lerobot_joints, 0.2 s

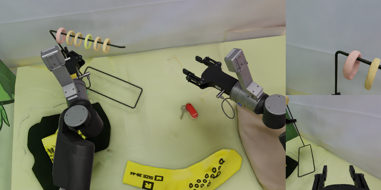R joints 9 44 -16 -105 44 28 18, 520 -132 204, 69 64 -33, 65 -76 -10, 50. L joints -15 8 15 -100 -32 35 40, 606 230 210, 92 21 -34, 26 -96 12, 4. Camera 141 59 1091, 33 -4 -94, -12 -99 0
{"right_j1.pos": 9.0, "right_j2.pos": 43.7, "right_j3.pos": -16.0, "right_j4.pos": -105.4, "right_j5.pos": 43.9, "right_j6.pos": 28.2, "right_j7.pos": 18.4, "right_grip.pos": 71, "left_j1.pos": -15.3, "left_j2.pos": 7.7, "left_j3.pos": 15.0, "left_j4.pos": -100.4, "left_j5.pos": -31.9, "left_j6.pos": 34.7, "left_j7.pos": 39.9, "left_grip.pos": 6}

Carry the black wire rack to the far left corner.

{"right_j1.pos": 9.0, "right_j2.pos": 43.7, "right_j3.pos": -16.0, "right_j4.pos": -105.4, "right_j5.pos": 43.9, "right_j6.pos": 28.2, "right_j7.pos": 18.4, "right_grip.pos": 71, "left_j1.pos": -16.0, "left_j2.pos": 6.4, "left_j3.pos": 13.3, "left_j4.pos": -98.7, "left_j5.pos": -30.8, "left_j6.pos": 33.3, "left_j7.pos": 43.4, "left_grip.pos": 0}
